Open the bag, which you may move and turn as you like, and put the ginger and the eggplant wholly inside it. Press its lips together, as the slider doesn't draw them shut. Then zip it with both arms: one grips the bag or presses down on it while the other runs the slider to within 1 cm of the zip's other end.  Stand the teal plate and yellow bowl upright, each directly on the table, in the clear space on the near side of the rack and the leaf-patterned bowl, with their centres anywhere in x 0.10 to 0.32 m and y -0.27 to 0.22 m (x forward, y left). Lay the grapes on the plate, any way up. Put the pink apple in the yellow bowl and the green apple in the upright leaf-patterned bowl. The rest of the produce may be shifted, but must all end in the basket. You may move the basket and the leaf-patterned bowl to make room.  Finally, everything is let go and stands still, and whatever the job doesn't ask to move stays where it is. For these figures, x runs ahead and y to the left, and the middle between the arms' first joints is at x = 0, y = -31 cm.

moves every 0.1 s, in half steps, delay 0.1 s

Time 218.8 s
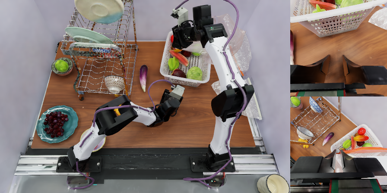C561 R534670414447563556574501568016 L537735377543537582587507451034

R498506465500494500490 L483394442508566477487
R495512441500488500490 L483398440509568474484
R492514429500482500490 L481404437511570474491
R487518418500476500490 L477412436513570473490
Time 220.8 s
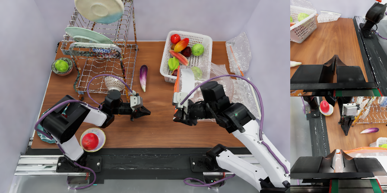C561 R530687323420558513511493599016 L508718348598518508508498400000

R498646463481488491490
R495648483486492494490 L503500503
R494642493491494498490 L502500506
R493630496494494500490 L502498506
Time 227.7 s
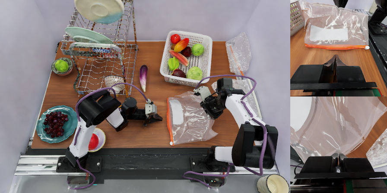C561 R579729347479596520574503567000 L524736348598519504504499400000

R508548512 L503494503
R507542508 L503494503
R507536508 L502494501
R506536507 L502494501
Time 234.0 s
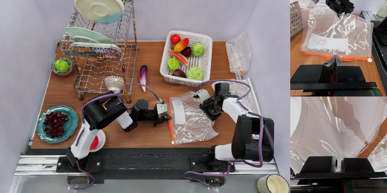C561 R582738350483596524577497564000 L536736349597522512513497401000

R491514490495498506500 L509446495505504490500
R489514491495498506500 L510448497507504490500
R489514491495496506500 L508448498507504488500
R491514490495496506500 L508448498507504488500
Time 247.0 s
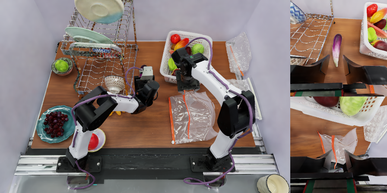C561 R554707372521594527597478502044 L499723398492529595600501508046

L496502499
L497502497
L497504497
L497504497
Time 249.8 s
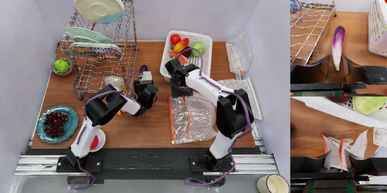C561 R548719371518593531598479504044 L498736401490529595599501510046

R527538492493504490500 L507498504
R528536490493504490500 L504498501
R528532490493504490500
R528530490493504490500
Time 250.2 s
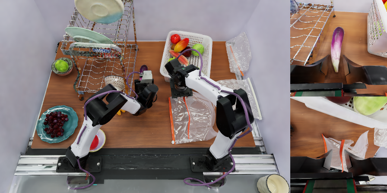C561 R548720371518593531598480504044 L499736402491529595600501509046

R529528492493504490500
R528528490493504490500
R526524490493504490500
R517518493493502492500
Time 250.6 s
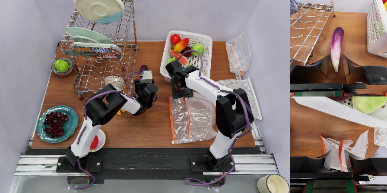C561 R550723370520593530597478503044 L499736402491529595600501509046

R508506498
hold
hold
hold
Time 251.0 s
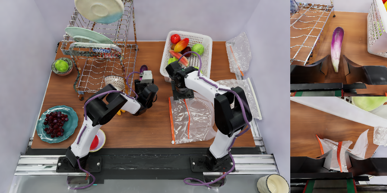C561 R552724370523593528597475503044 L499736402491529595600501509046

hold
hold
hold
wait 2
R499496502
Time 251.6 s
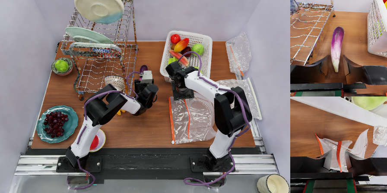C561 R552724369524593527597474503044 L499736402491529595600501509046

R497496503
R497496503
R497496505
R497498505502500501460 L500500500500500500460
R497498503502500501460 L500500500500500500460
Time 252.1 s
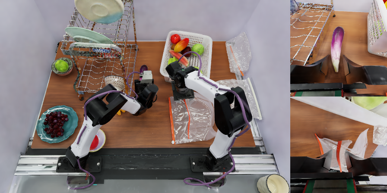C561 R552724369524593527597474503038 L499736402491529595600501509041

R499498502502500501469 L500498500500500500465
L500500500500500500474
L500500500500500500474
L500500500500500500474
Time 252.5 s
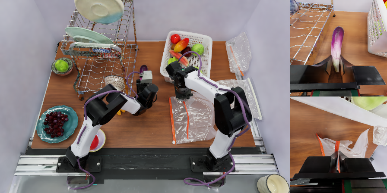C561 R552724369524593527597474503002 L499736402491529595600501509026

hold
hold
L501478496
L502456493
L509438466500508500490
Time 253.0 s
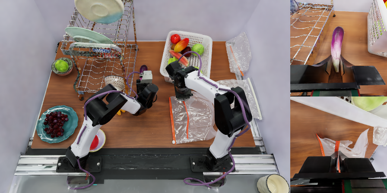C561 R552724370524593528597475503002 L499736402491529595600501509026

L516420441502516499490
L521428415503530497490
L528446398501542498490
L527472400500552500490
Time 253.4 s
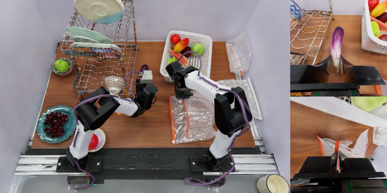C561 R552724370523593528597475503002 L500726392500530596600502500026

L527484413501558498490
R497504497498500494499 L528484419505562494490
R494506495497500490499 L535478419506564492490
R493508496498500486499 L536474417508566491490
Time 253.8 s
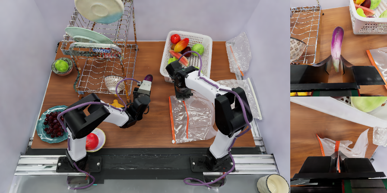C561 R552724370523593529597475503002 L499728379520534592597504478026

R491510498499502482499 L539470413509566489490
R489512497498502478499 L535472415510566493490
R487514500496502478499 L530476418512564497490
R489514499498502478499 L526478419515564500490
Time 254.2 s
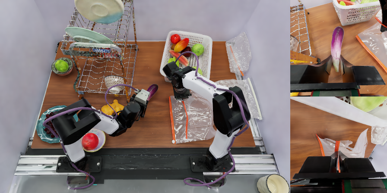C561 R551724370528591529595470503002 L500728367544535583588504452026

R489512499498502478499 L522482419515564500490
R489510499500502477499 L520484417515564502490
R487512500500502477499 L517484416515564502490
R489512499500502477499 L515482416515564502490
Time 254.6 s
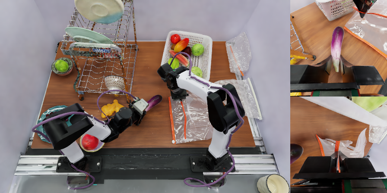C561 R549725370535589529592462504002 L500729355563536569572508431026

R489512499500504477499 L513484415515564502490
R492510500499504482499 L513484438512550499490
R494508500500504485499 L512486461510534497490
R496506499500504492499 L511488480507520496490
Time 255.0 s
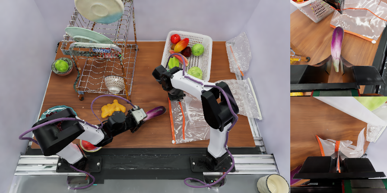C561 R548725370542586529589455504002 L500729345577535553552512415026

R498506501500502494499 L507490488505512496490
R496506501500502494499 L506490492505508494490
R496506501500502494499 L504490493505508494490
R496506501 L505490494505506494490
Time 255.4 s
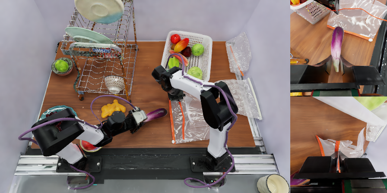C561 R548725370543586529589454503002 L501729343580535549548513413026

R498506499 L504490499503504495490
R498504499 L504492501
L502494501
hold
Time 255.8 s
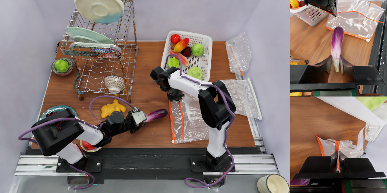C561 R548726370545584529588452503001 L502727343582533548546513412026

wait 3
L516508506503502503490
L534516511507506504490
L553522516510508507490
L565522523512510507490
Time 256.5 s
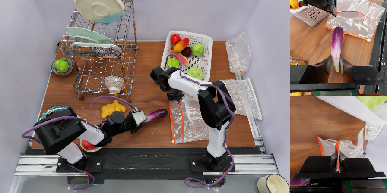C561 R548726370546584529587452503001 L503729343582534547545515412026

L574510524516512504490
L572504527520510503490
R500498500 L571504523515508502490
R500492500 L570504517509504504490
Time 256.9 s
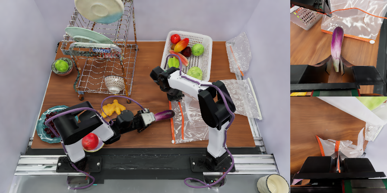C561 R548726370546584529587452503001 L512733346583534543539520410026

R498488501 L570504517505500503490
R500482500 L568506518
R498476501 L554516515500496506490
R498474501 L543524512498496509490
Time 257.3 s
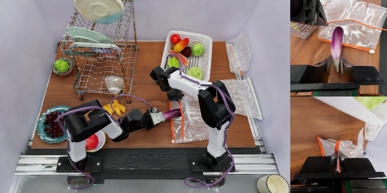C561 R548725370547584529587451502001 L522732348585531542536523410026

R496470499 L541518511498498507490
R495470497 L544514508
R493470496495498506500 L543512506
R488470495496498509500 L545512504497500505490
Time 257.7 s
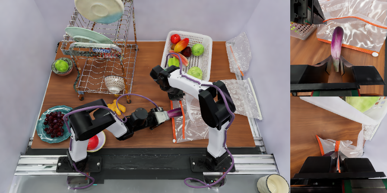C561 R550723371549582530585448501001 L526733350584533544537524410026

R486472496495498512500 L544512502498500507490
R484474496495498512500 L544510500498500507490
R482472495496498514500 L546510499
R478472496498498515500 L546512499
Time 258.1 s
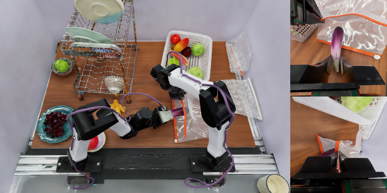C561 R551720371552580529584445501001 L530733351582535545538525411026

R476476497496496516500 L545512497
R472478496497498518500 L545512497498502501490
R470478496497498520500 L541510496
R470480496497498520500 L541510496
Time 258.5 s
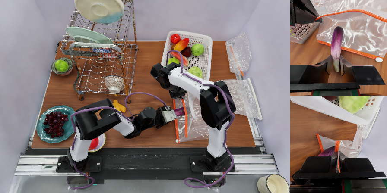C561 R552718371553580528583444501001 L533734351582535545538526411026

R470482496499498519500 L540508495
R470482496499498519500 L540508495498502499490
R468484497500498521500 L536508494
R468486497500498521500 L529510492
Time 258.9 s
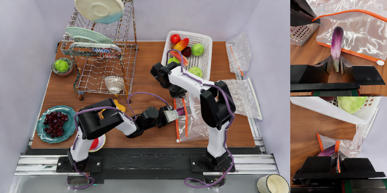C561 R552717371554579528583444501001 L536734352582535545538526411026

R468486497500498521500 L524508491
R468486497500498521500 L522508491
R468486497500498521500 L522508491
R470488498499498519500 L522510489
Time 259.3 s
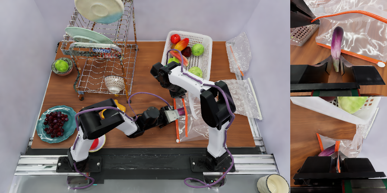C561 R551717371553580528583444501001 L537734352582534546538526411026

R472490498499498519500 L520510490
R477492498501498516500 L512508490
R481492499501498512499 L505508490
R484496503503498510499 L502510491
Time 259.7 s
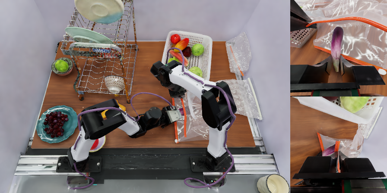C561 R550716370550582527585448502002 L539734352582533546539526412026

R486498502502498508499 L499512490
R486500502502498508499 L499512490
R486500502502500506499 L500512492
R488502503 L500512492
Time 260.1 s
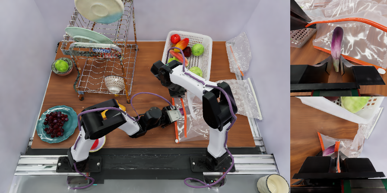C561 R549715370548583527586449503002 L539734352582533546539525412026

R490502503 L500512492
R491502505 L500510492
R491502505 L500510492
R493502504 L500510492
R493502504 L500510492
R493502504 L500512492
R495502504 L500510492
R495502504 L500510492
R495502504 L500510492
R495502504 L500510492
R497502503 L500510492
R497502503 L500510492
R497502505 L500510492
R497502505 L500510492
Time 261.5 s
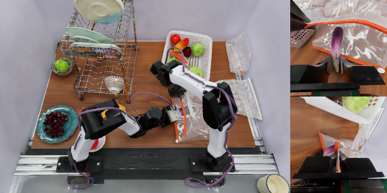C561 R548715370547584528587450504003 L539734352582533546539525412026

R497502505 L500510492
R497502505 L500510492
R497502505 L500510492
R499500504 L508508493497506503490
R499500504 L517508495497506503490
R499500504 L526506495497508503490
R501498504 L532506495497508503490
R501500504501502504497 L536508496498510501490
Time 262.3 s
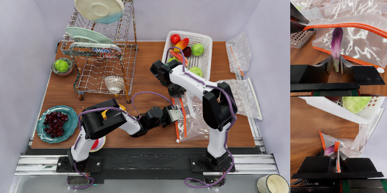C561 R548715370547584528587450504004 L541734353582534546539525411026

R501500502502502508497 L541510496499510498490
R501502502501502512496 L543512496501510496490
R500502500503504516495 L543512498502510493490
R500504500501504518494 L541514496500510494490
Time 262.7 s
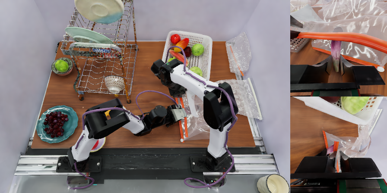C561 R549713370546584529587451504009 L547733354584532545538525411026

R500510500500504523492 L538518493501510496490
R498516499498504523491 L533522490500510500490
R495520497498502523490 L528524488499508502490
R491522498498502521490 L523526487499508502490
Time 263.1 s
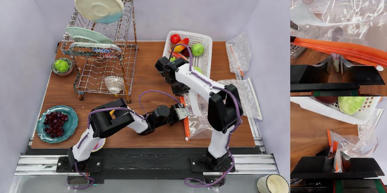C561 R552711370542586529589455503012 L552732355586527544538525411026

R489524497498502523490 L521528488497508505490
R487524500498502523490 L519530488497508505490
R487524498499502525490 L521530488497508505490
R487522498498502521490 L515530487497508505490
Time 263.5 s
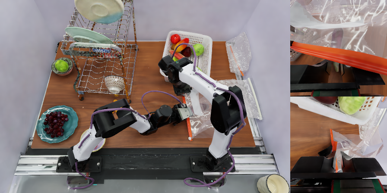C561 R552711370538588529591459503014 L555732356587525543538525411026

R489524497497502518490 L509530487498506507490
R491524498497502511490 L502530487496506507490
R496524499496504507490 L500530485496506507490
R500524500498504507490 L500530485496506507490
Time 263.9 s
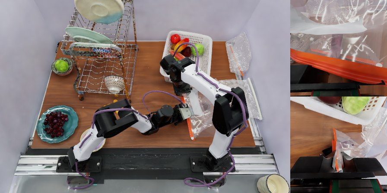C561 R550711370533590529594465504016 L556733356587524543537524411026

R502522499497504505490 L500530485496506507490
R504522501 L500528487496506507490
R508520500 L500528485498506507490
R516518499499506496488 L499522488498506507490
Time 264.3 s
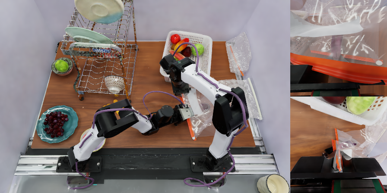C561 R548712370527592529595470504012 L556734355587525543537524410026

R527514498499504490491 L499516488498506507490
R546508493496502478500 L496510495
R559508481491498469500 L489510505
R558504479490498467500 L487508512
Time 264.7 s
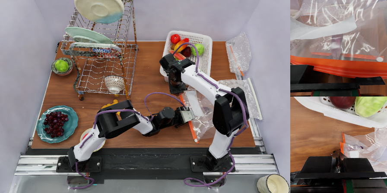C561 R542714372518593531598481501000 L558735352588527538533523408026

R555500482491498469500 L487508512
R549498483492498473500 L488508510
R540498488493498477500 L490506507
R529498492495498483500 L489508505
